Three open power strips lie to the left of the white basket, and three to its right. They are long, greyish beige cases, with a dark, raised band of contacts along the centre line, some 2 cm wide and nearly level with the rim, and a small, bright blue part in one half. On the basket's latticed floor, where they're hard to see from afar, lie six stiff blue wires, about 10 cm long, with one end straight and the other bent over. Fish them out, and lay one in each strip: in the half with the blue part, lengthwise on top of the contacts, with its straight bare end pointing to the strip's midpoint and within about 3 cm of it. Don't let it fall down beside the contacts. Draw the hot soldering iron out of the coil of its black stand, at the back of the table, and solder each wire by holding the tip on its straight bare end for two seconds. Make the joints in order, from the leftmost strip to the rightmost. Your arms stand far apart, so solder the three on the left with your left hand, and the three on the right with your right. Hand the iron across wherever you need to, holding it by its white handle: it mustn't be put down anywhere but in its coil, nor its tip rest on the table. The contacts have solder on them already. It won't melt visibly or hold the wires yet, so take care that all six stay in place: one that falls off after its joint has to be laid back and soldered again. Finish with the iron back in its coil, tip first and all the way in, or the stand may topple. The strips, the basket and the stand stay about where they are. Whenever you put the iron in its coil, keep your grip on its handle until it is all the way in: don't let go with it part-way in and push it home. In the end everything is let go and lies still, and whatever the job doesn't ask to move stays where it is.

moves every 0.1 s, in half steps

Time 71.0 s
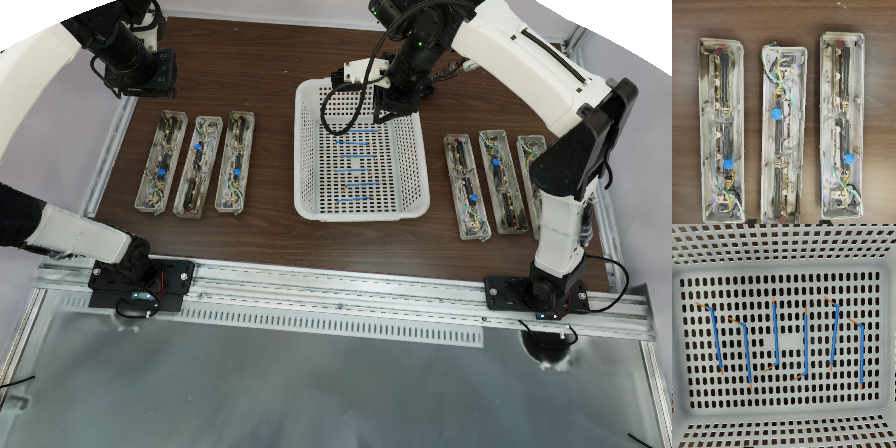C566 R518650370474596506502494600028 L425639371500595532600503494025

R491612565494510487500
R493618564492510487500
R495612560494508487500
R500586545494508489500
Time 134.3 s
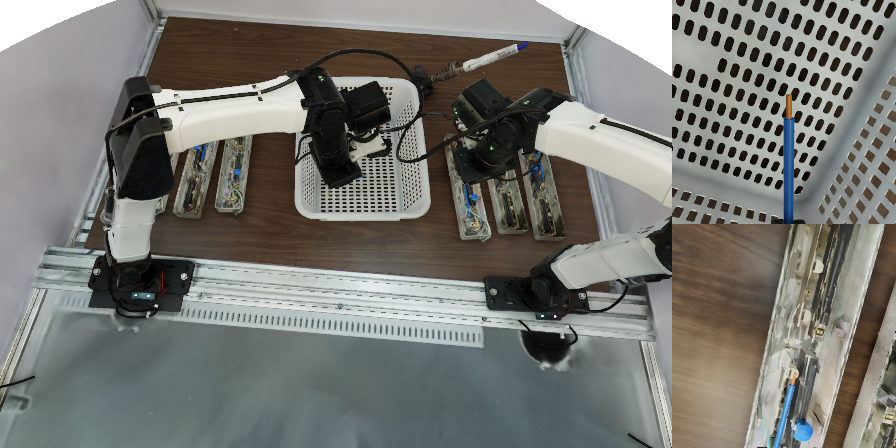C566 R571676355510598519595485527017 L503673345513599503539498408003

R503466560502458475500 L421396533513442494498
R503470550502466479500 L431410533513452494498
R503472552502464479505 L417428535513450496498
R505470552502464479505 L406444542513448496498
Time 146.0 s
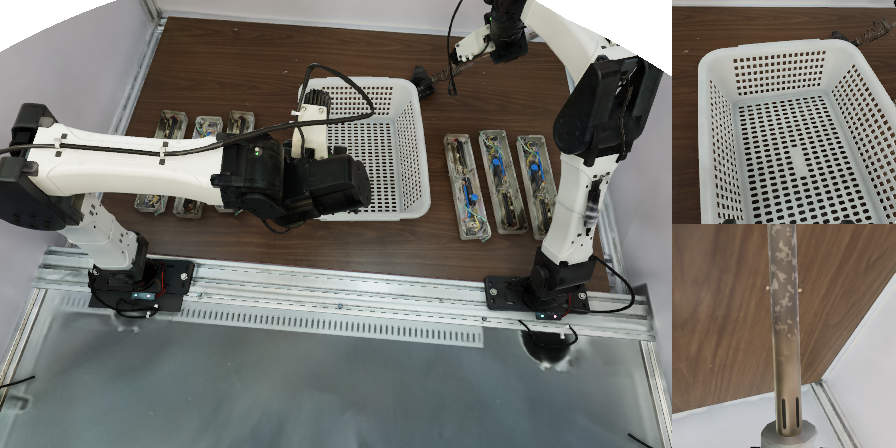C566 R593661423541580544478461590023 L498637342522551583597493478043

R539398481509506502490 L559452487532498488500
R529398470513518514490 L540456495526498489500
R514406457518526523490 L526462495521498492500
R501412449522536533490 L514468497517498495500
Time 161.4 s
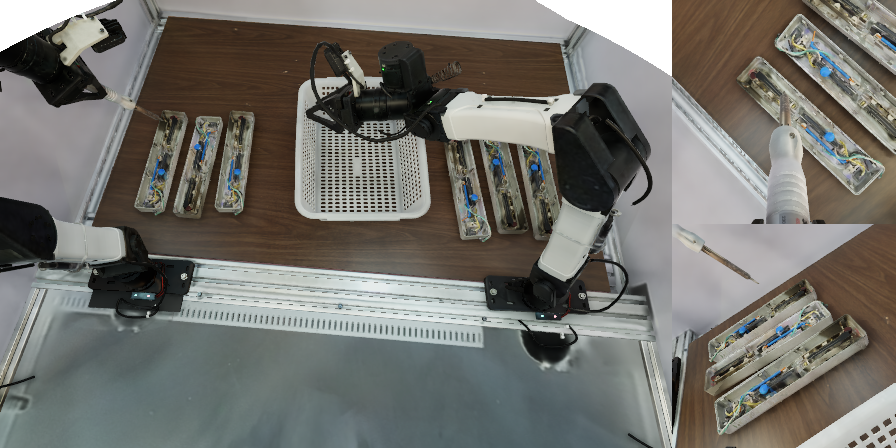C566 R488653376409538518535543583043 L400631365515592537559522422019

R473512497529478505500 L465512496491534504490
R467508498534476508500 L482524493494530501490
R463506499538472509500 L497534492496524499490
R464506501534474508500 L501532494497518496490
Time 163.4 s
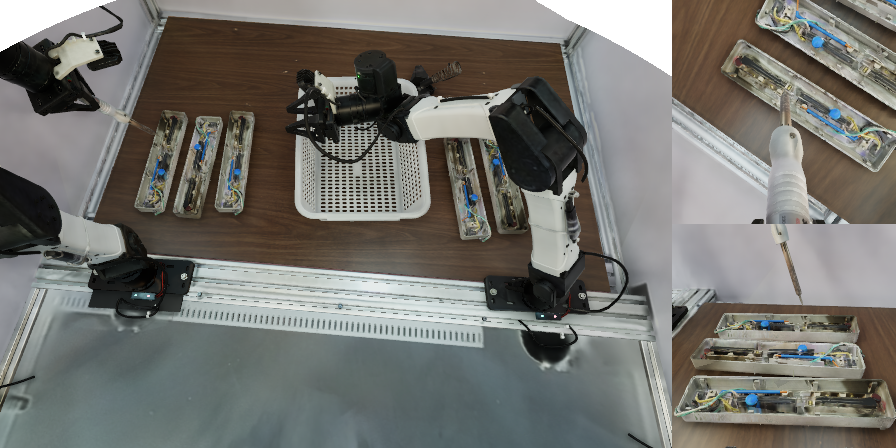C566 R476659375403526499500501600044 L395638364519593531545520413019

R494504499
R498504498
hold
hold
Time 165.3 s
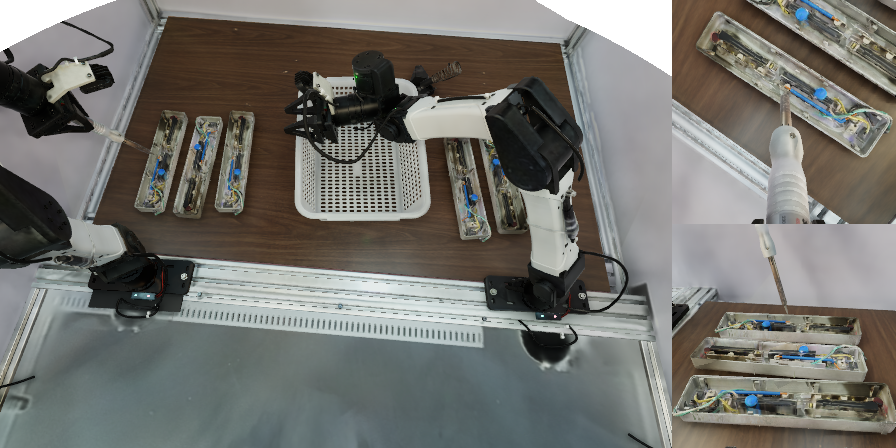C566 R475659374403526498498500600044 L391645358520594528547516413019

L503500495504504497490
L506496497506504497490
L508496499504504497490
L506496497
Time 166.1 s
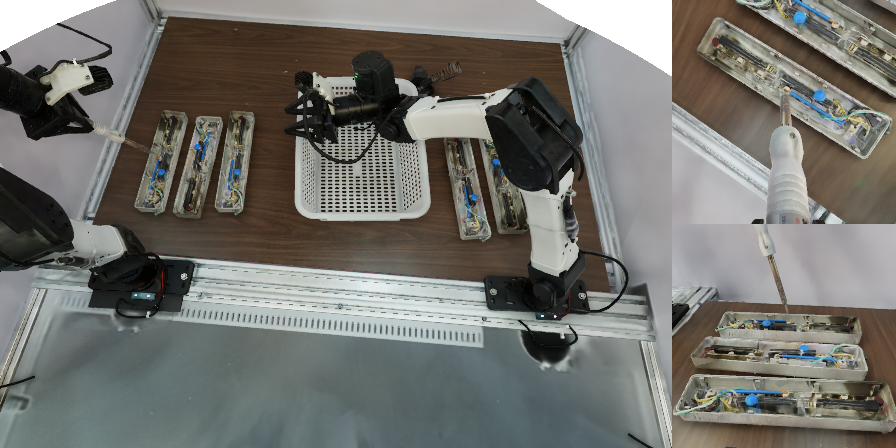C566 R475659374404526498498500600044 L391644357522593530545517412019

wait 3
L500504500
L502508500
L502514500
L502516502
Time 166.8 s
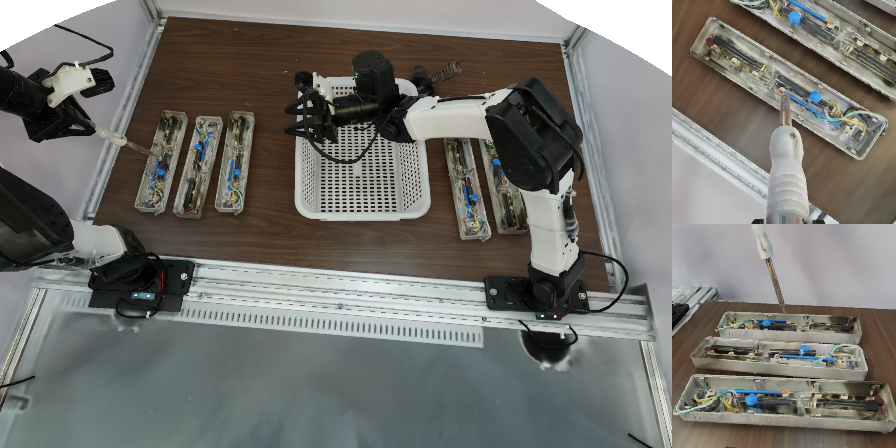C566 R475659374404526498498500600044 L391645357522593529545516412019

L499512504
L499508506
L497504507
L497502507
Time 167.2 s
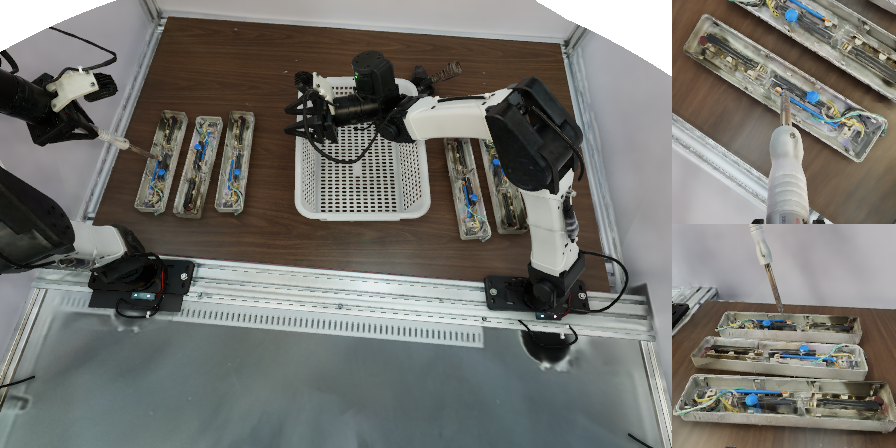C566 R475659374404526498498500600044 L391648356523593528545515412019

L497500507
L497498507
L499498506
L499498504
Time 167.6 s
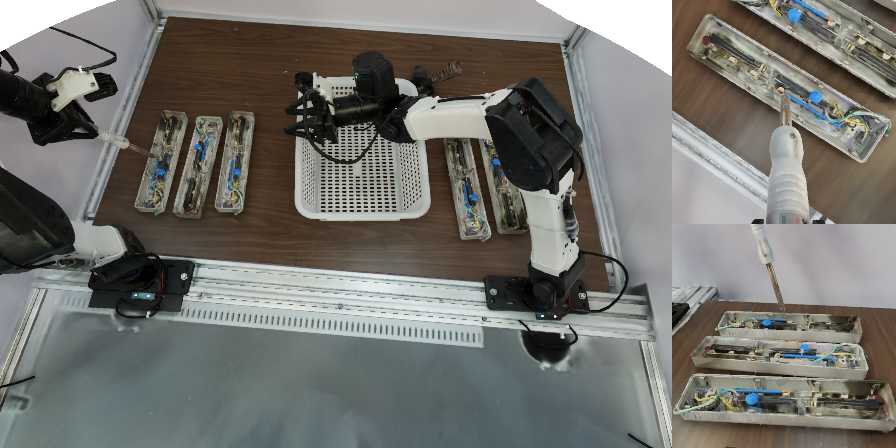C566 R475660374404526498498500600044 L391648357522593529545516412019

L501498504
hold
hold
hold
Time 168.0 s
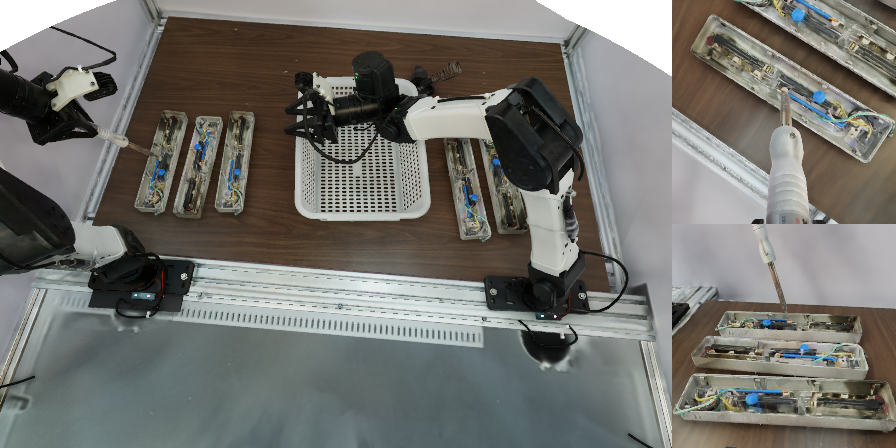C566 R475660374404526498498500600044 L391648357522593530545517412019

hold
hold
hold
hold
L500502500
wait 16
L500496498
L500490498
L500470498
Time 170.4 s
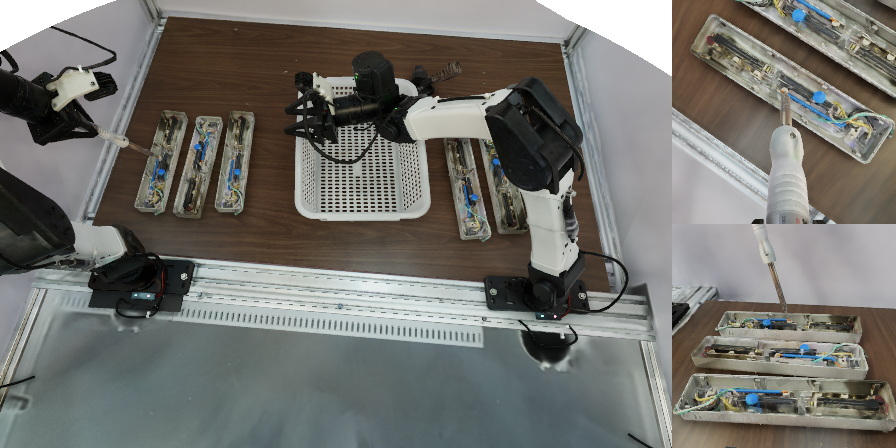C566 R475660374404526498498501600044 L391648357522593530546517413019

L502448498
L530448495
L561464489
L572488481493498497490
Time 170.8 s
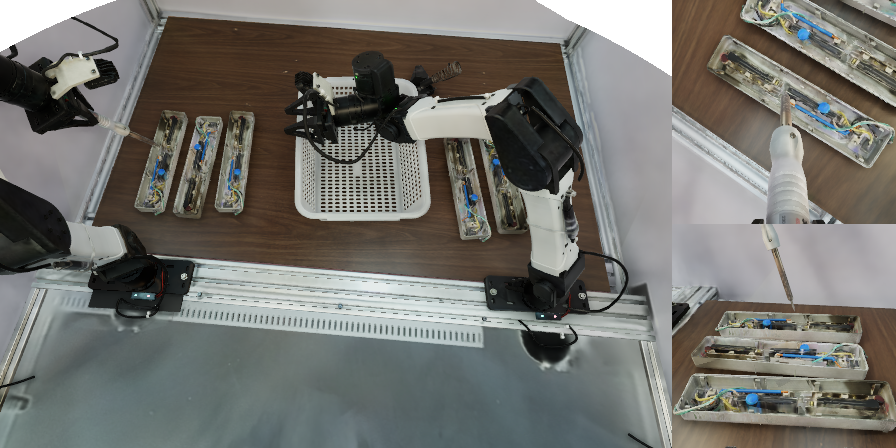C566 R475660374404526498498500600044 L396641359522592532542521412019

L575494476494494499490
L563502476494488499490
L558506481494488501490
L545506490494488501490
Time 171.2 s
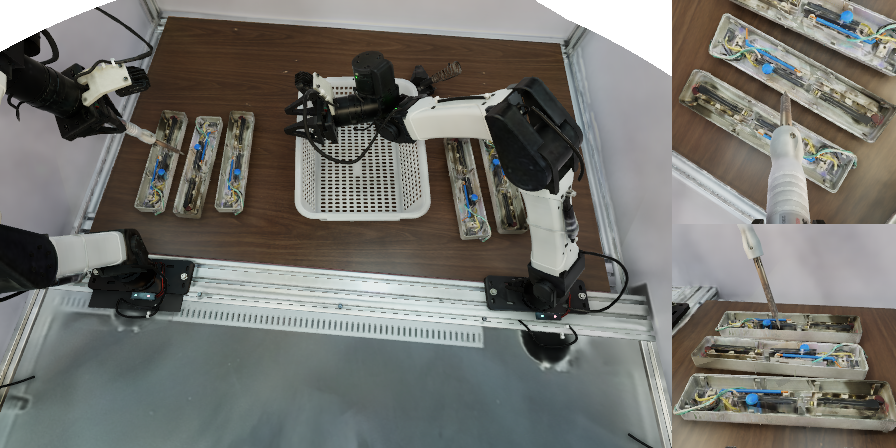C566 R475660374404526498498500600044 L409641354523593529540518410019

L528508499498486502490
L519512505500486502490
L516514507500488502490
L512510508502490502490
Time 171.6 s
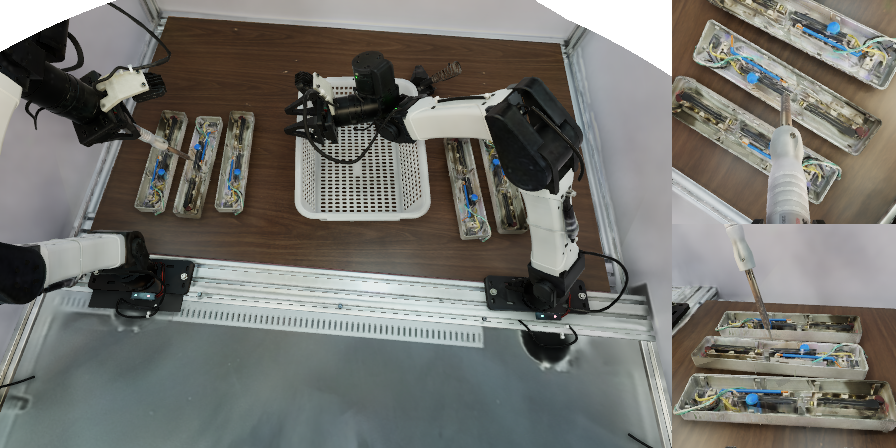C566 R475660374404526498498501600044 L414643353522593528542517411019

L510506510502492502490
L508506509502492502490
L504510509504494501490
L500512510504494501490
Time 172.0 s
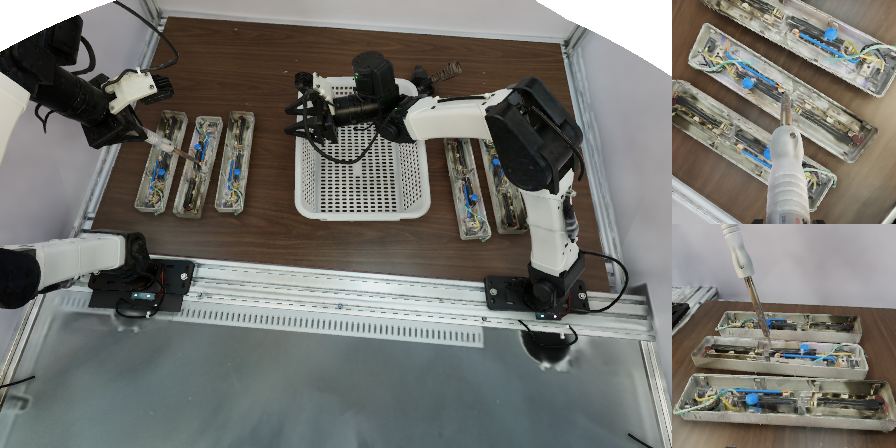C566 R475660374404526498498500600044 L415644353522594528544516411019

L496510511504496501490
L496504511
L496500513
L496498511
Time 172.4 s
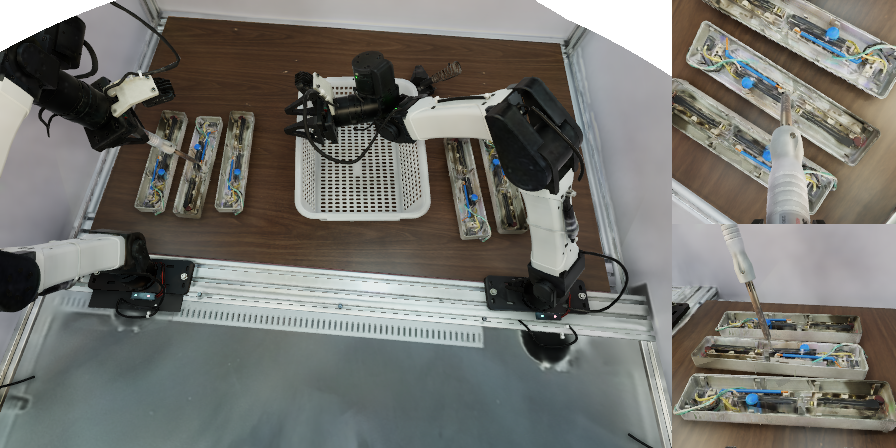C566 R475660374404526498498500600044 L415646353521593528545517412019

L496498509
L496498509
L496498509
L497498507
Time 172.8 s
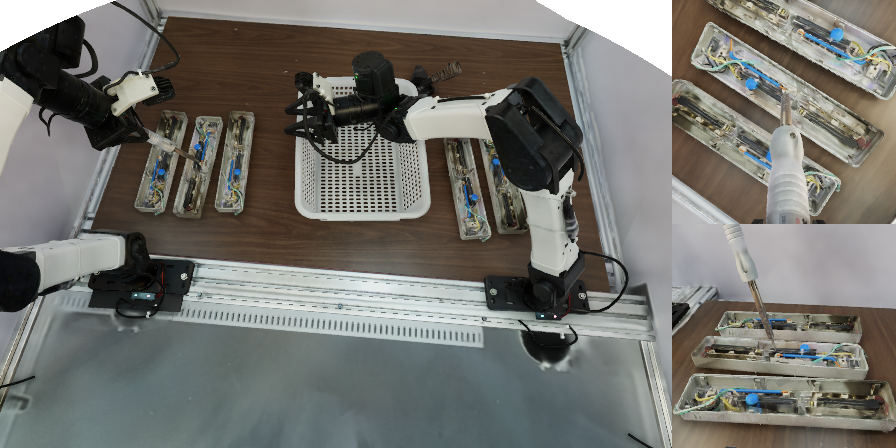C566 R475660374404526498498500600044 L415646354521593530545518412019

L497498505
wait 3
L505500503
L509500506
L510504508
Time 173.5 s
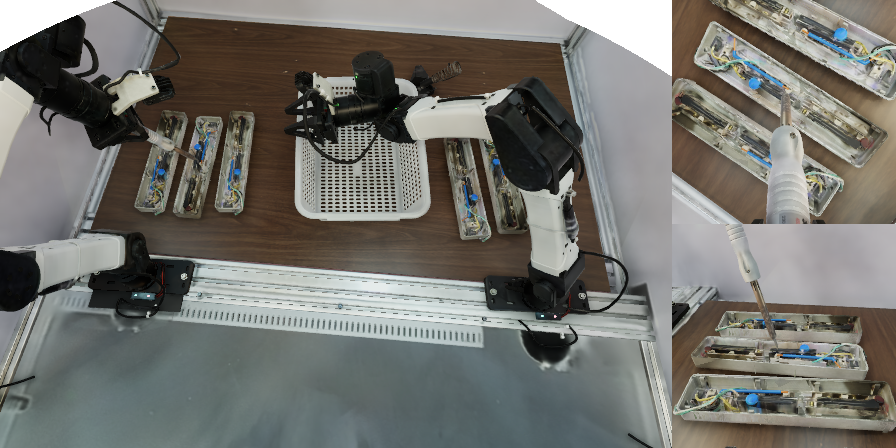C566 R475659374404526498498500600044 L415646354520593530545518412019

L507508507
L505508505
L502510502
L502508500
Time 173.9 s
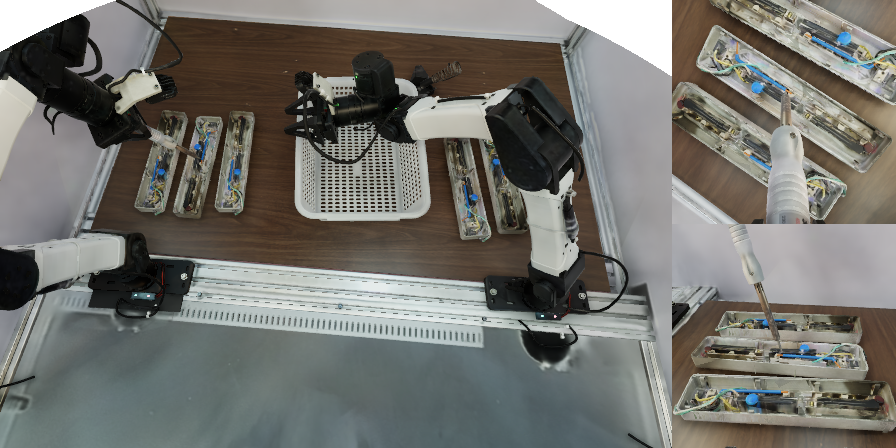C566 R475659374404526498498500600044 L416646355520593531545519413019

L502506498
L504504497
L504504497
L502504498
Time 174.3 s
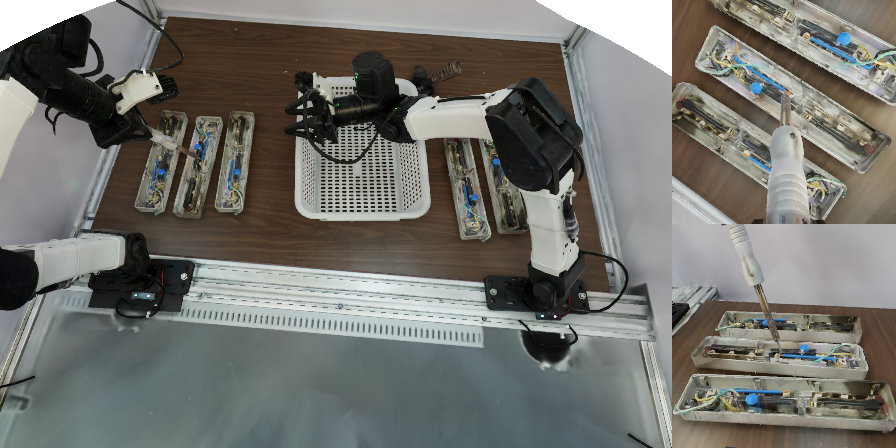C566 R475659374404526498498500600044 L416646355520593530545519413019

L502504498
hold
hold
hold
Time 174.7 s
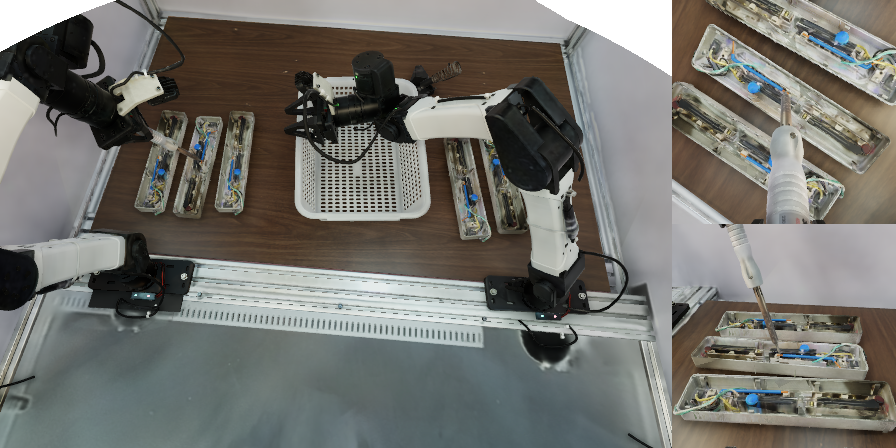C566 R475659374404526498498500600044 L416647355520593530545518413019

hold
hold
L502500500
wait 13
L500500500
hold
hold
hold
hold
hold
L500502500
hold
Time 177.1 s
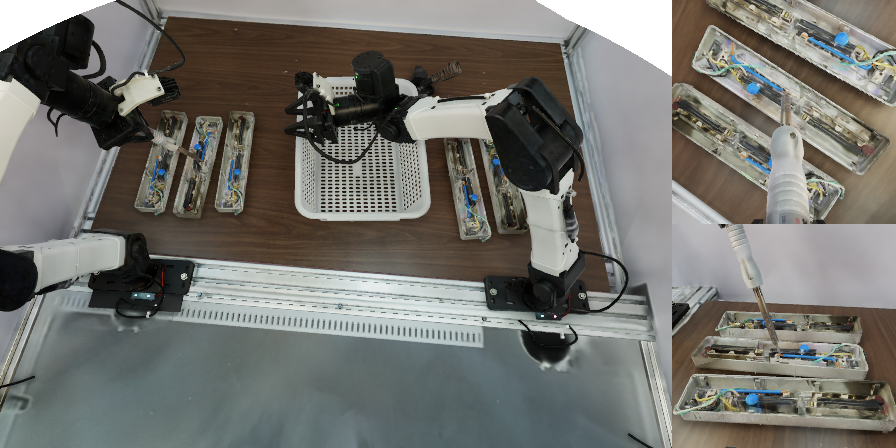C566 R475659374404526498498500600044 L416647355521593530545518413019

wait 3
L500494500
L498490500
L498476500
L498462500
L521450502500498500490
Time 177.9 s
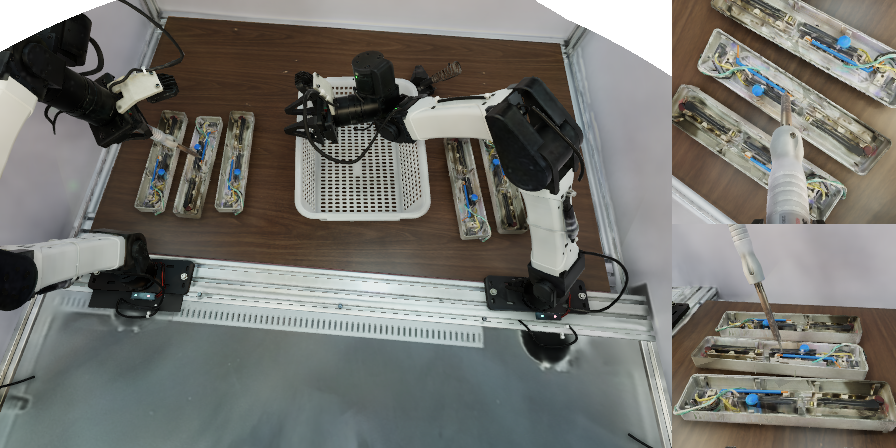C566 R475659374404526498498500600044 L417645356521593532545520413019

L545452500498496500490
L564472496494494501490
L562488495492490501490
L547498500494484503490
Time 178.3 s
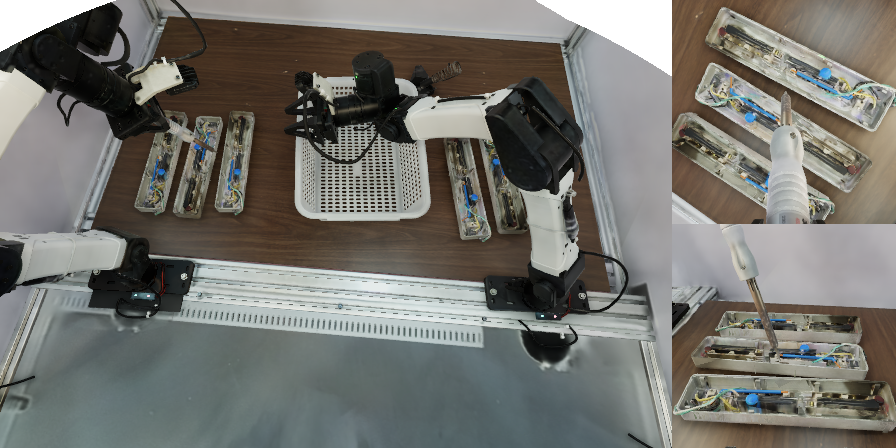C566 R475659374404526498498500600044 L427641355521593530542519411019

L536496506496484503490
L522492510500484502490
L517494513502488500490
L513498514504490499490
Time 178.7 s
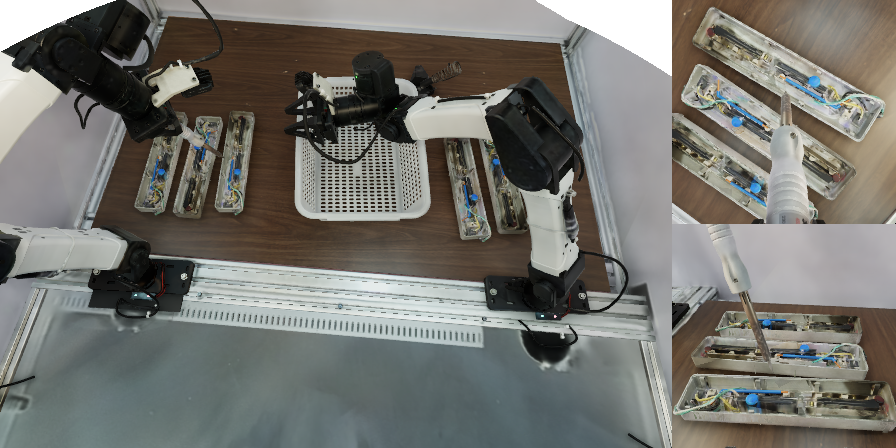C566 R475659374404526498498500600044 L431642354519594529546517413019

L515500514504492499490
L517506513504494499490
L516510511
L510516510
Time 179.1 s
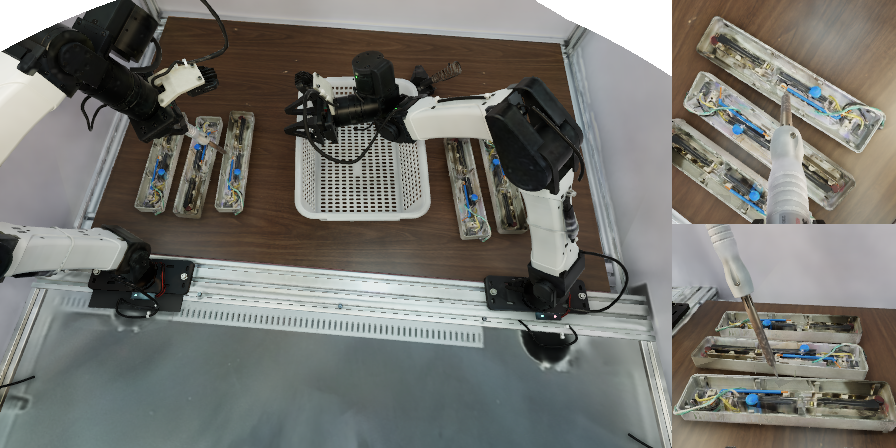C566 R475659374404526498498500600044 L434642355519593531548519414019

L506518509
L502514510
L501508508
L501502508
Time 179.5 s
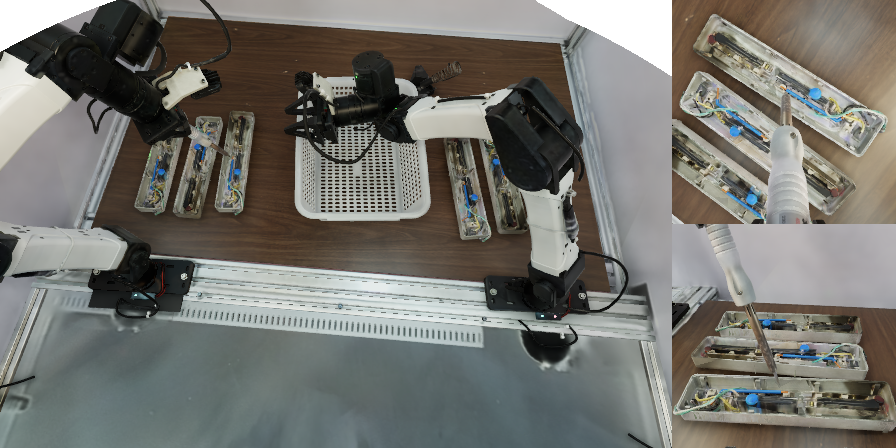C566 R475659374404526498498500600044 L434644356519593531548518414019

L501502506
L501502506
L501502504
L501502504
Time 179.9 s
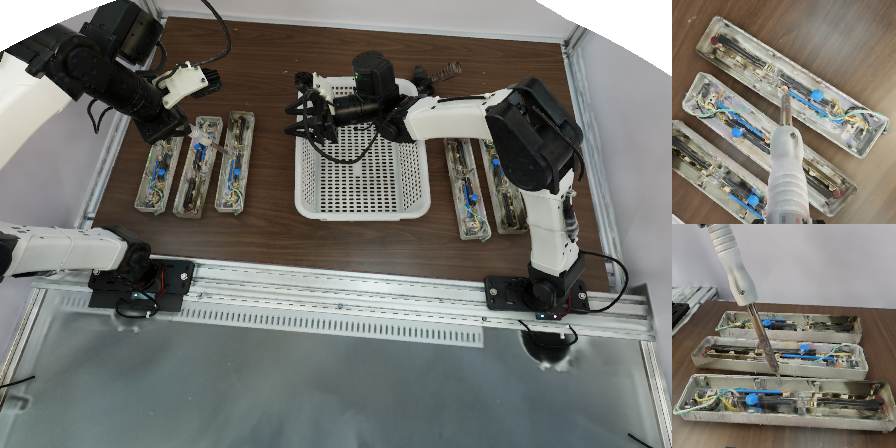C566 R475659374404526498498500600044 L434644356519593531549519415019

hold
hold
hold
hold
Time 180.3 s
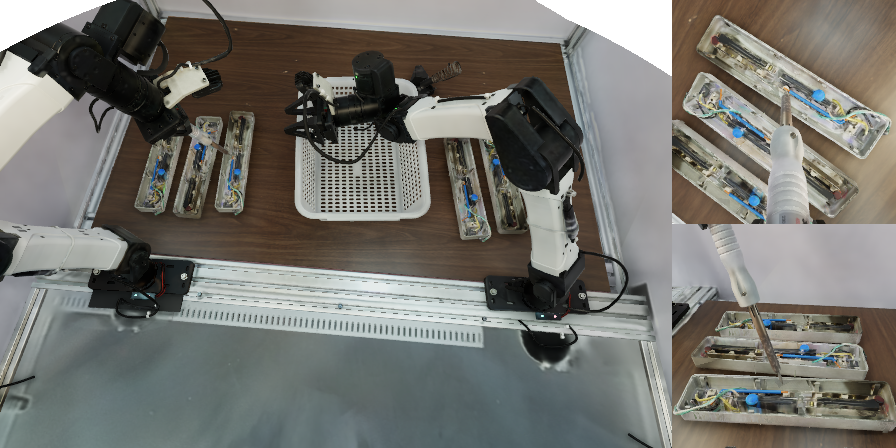C566 R475659374404526498498500600044 L434644356518593531549519415019

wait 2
L500504502
L503508506
L503512506
L503514504
L502510502
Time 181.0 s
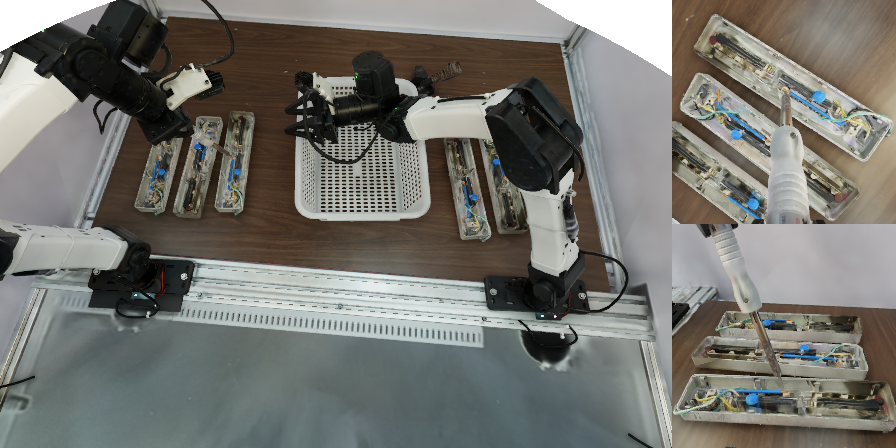C566 R475659374404526498498500600044 L434646357518593531549519415019

L502506502
hold
hold
hold
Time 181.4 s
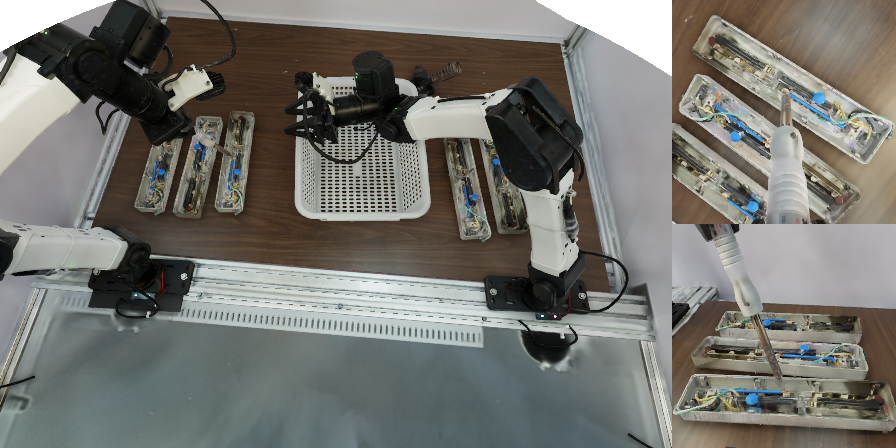C566 R475659374404526498498501600044 L435647357518593531549519415019

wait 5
R508494501492508499500 L500500500
R516488501481514497500 L500502500
R529482501471524495500
R533472504463530497500
R538472505458534495500
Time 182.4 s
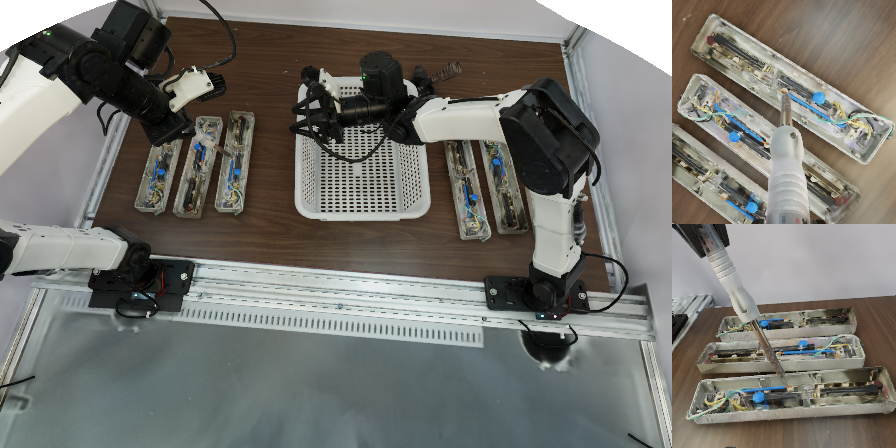C566 R479656374404528504507511599044 L435647357518593531549519415019

R540478507454536492500
R540488509450538491500
R542496509447538489500
R542500509447540489500
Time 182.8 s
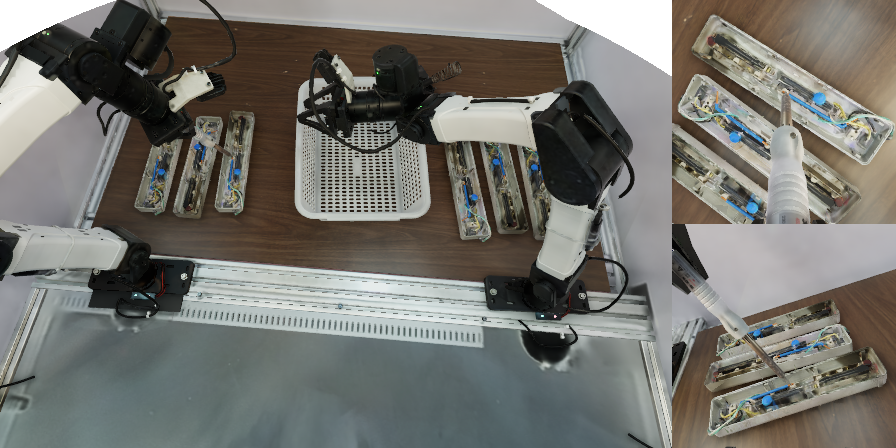C566 R484651374405530512521527594044 L435647357518593531549519415019

R544502508447540487500
R544502508447540487500
R546502508447538487500
R546504506447538487500
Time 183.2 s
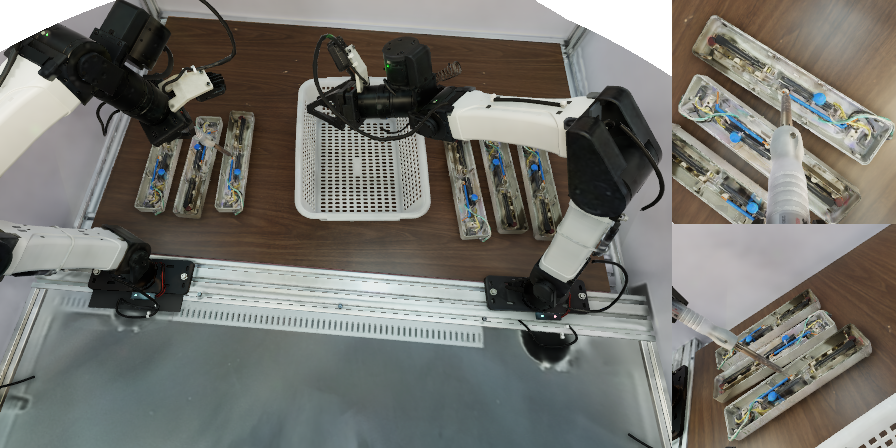C566 R490647375409537521537545581044 L435647357518593531549519415019

R548508506447538487500
R548508507447540487500
R548504507447540487500
R548498509447542489500
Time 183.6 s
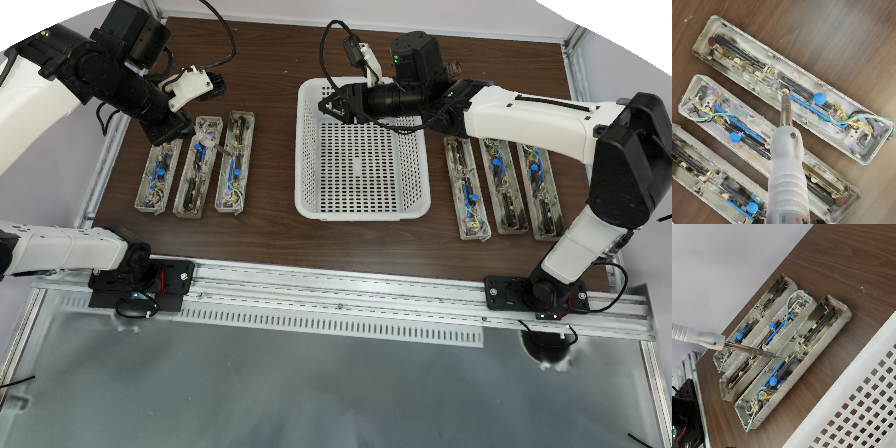C566 R497648374416548525553561559044 L435647357518593531549519415019

R547488512450540491500
R545478512452540493500
R545474514454540492500
R549476513454542492500
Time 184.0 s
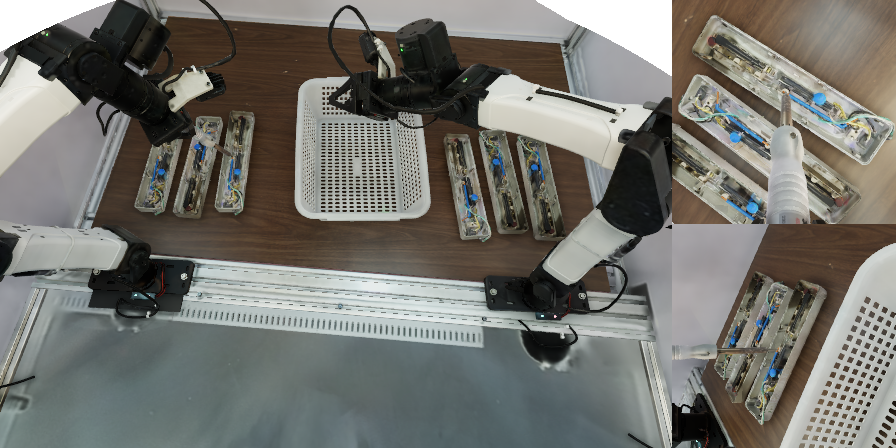C566 R503645374422556527563569535044 L435647357518593531549519415019

R549480511452542491500
R550484509452542491500
R550484509451542489500
R552486507451542489500
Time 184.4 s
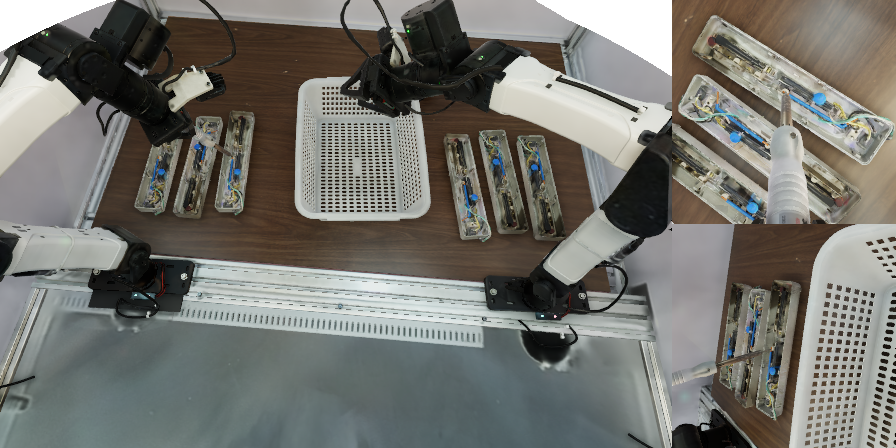C566 R509641375429565528569572509044 L435647357518593531549519415019

R554484506451540489500
R554490504449540489500 L500496500
R554496504447540487500 L500490500
R551506503447540487500 L498474500
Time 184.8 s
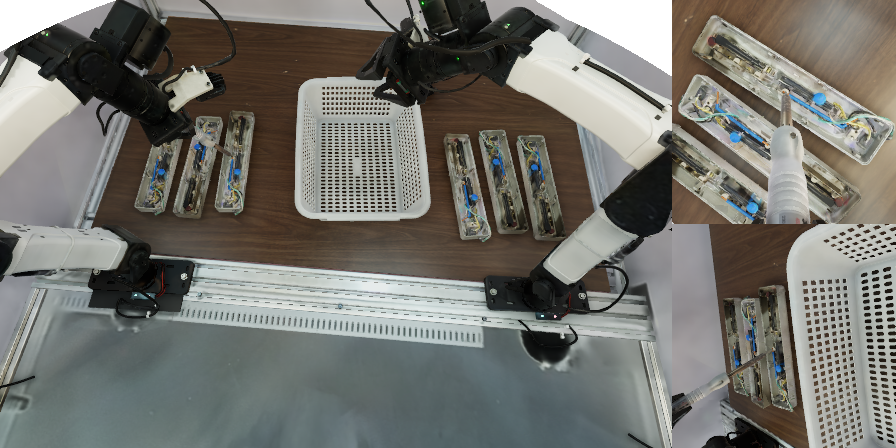C566 R515635375434570527569571487044 L435647357518593531549519415019

R547516502447538485500 L498458500
R539530501452532484500 L504438497507492493490
R533532502456526484500 L509432494512486486490
R523534502467518488500 L512440488514478479490
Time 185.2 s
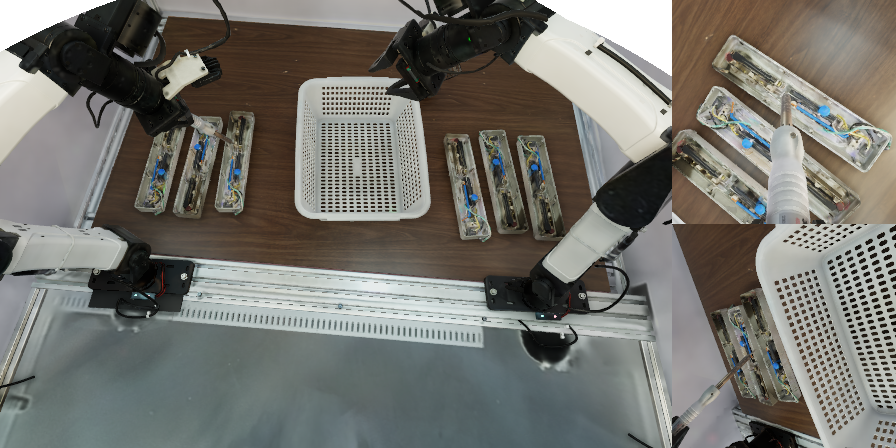C566 R521633375439576523568565465044 L436640358521591536551521417019

R515532503478512490500 L514440487519472472490
R509532504484508491500 L519440491525468469490
R503528508486506492500 L527442501528466466490
R501526508489504494500 L542456509528464464490
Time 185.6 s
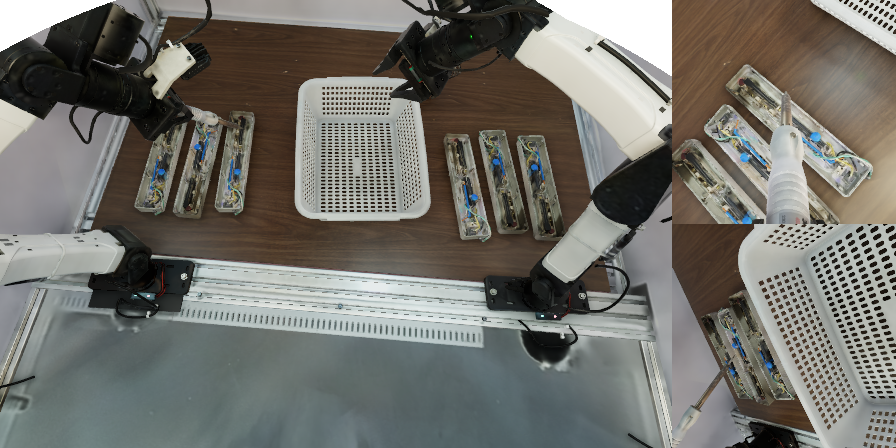C566 R523634374442579520568560458044 L440631354529582549563522426019

R500524510491504494500 L554470517526460465490
R500522510493502495500 L571484524524460465490
R501514508495502497500 L583488532522460465490
R501504504 L577490535521462468490
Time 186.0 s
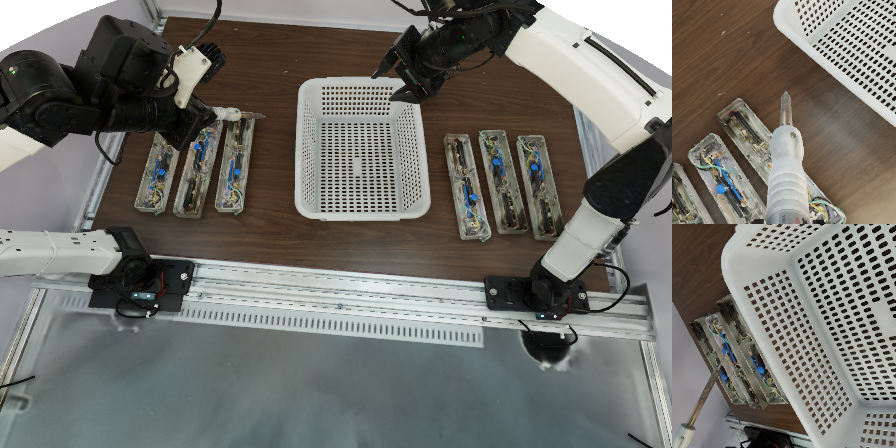C566 R523637375444581517569557454044 L451631353534573559573519435019

R500496502 L580496538519462470490
R498494500 L582500538519464472490
L588502537519466472490
L592504536519468472490
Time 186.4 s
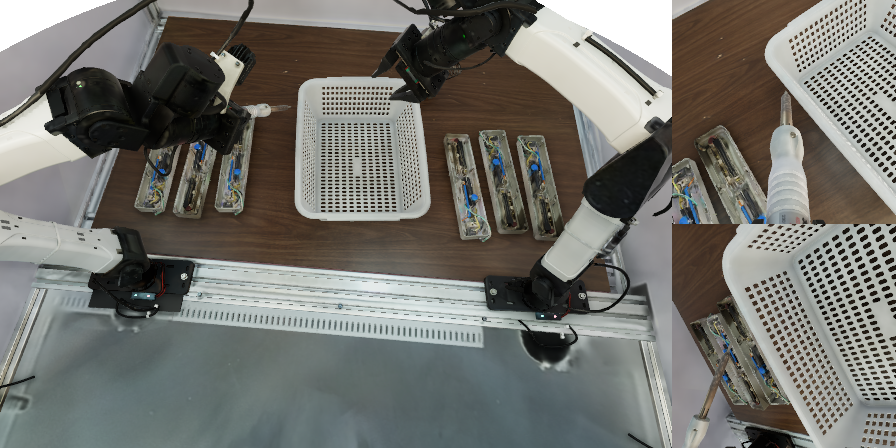C566 R523637375444581518568557454044 L462633355533567566581516443019

L592502534519468470490
L591502532519470470490
L591502530519470470490
L591502530519470470490
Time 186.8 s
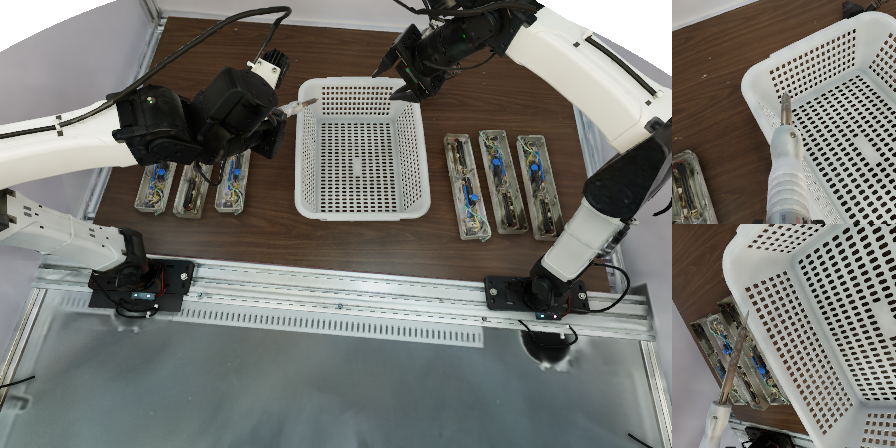C566 R523637375444581518568557454044 L478637358533559574588510453019

L591502528519472472490
L593498528519472470490
L594488527521472468490
L594478527522472465490
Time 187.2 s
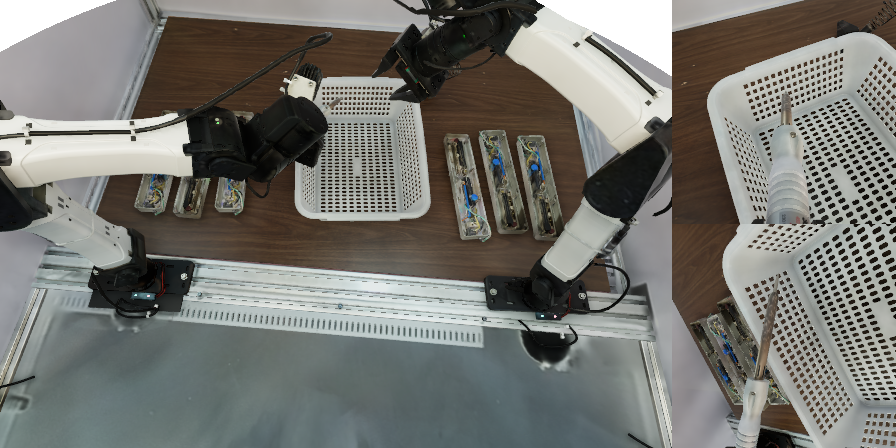C566 R523637375444581518568557454044 L492643360530553579592506461019

L567470522519478470490
L557470520517478472490
L548470520516480477490
L550472519514480477490
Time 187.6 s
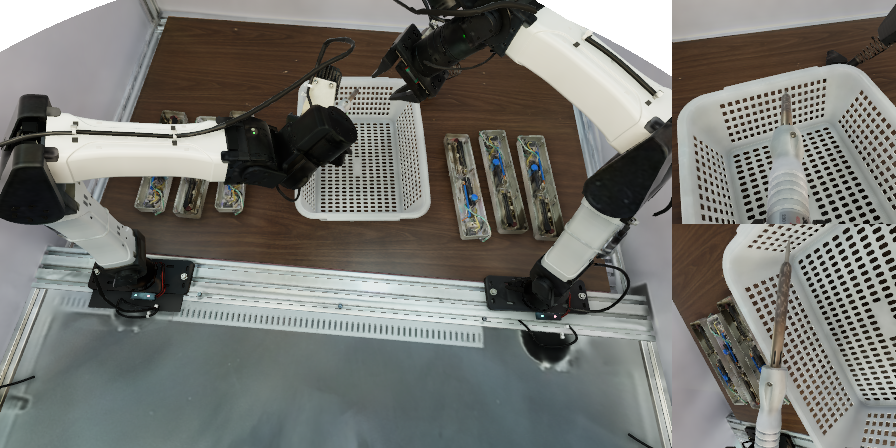C566 R523637375444581518568557454044 L500643361529547584595500467019

L548482516513484481490
L537486514512486486490
L525480512510488488490
L522476510510488488490
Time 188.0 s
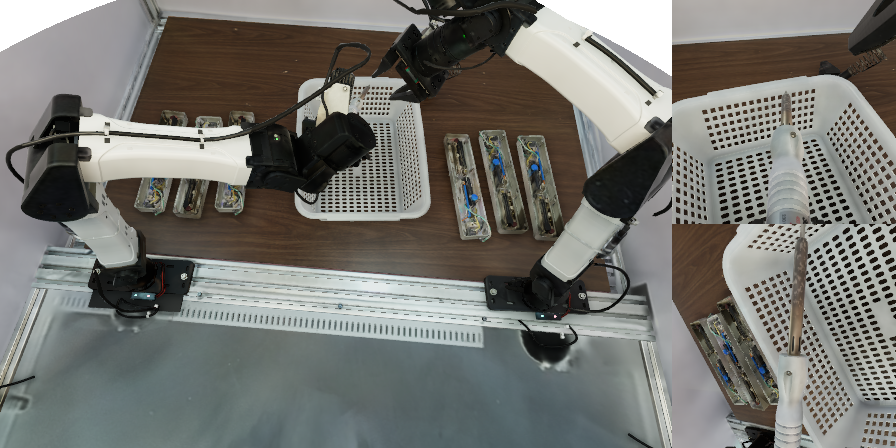C566 R523637375444581518568557454044 L506645363528543586596496471019

L520476509510488488490
L522480510510488488490
L522486508508490490490
L522488510508490490490
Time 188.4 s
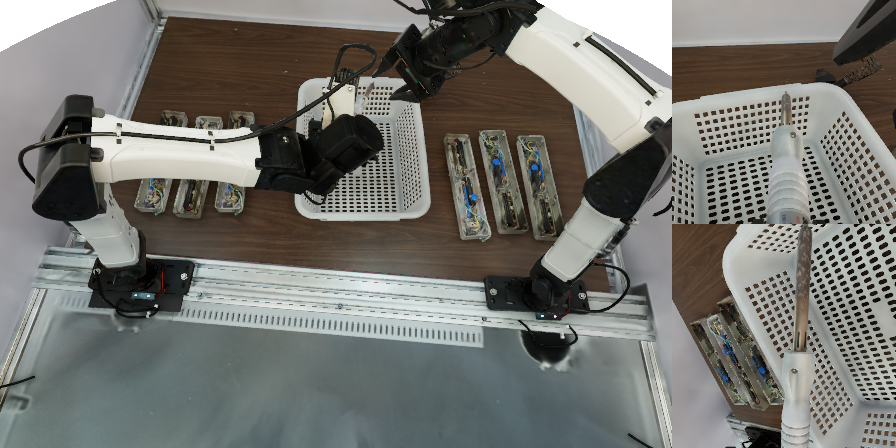C566 R523637375444581518568557454044 L509645363527541587596494473019

L518484509509490492490
L514480508509492492490
L509480506507492495490
L505480505507494495490
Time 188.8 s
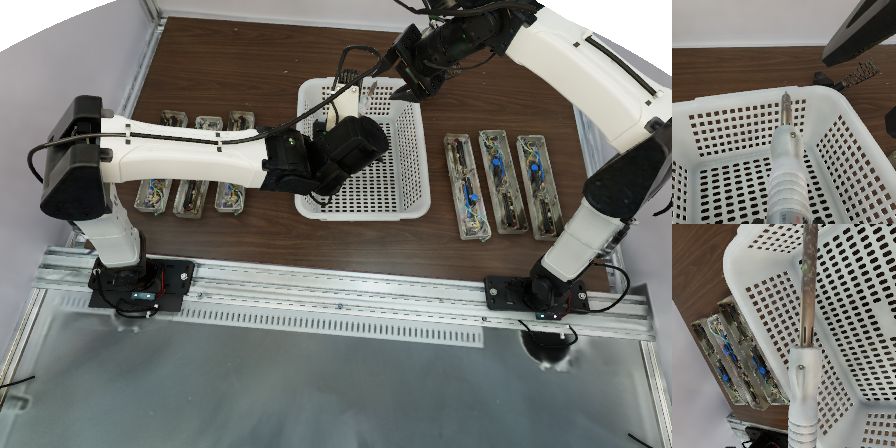C566 R523637375444581518568557454044 L511645363527540588596492474019

L505480505507494495490
L503484506505494495490
L503486506506494497490
L503490504504496497490
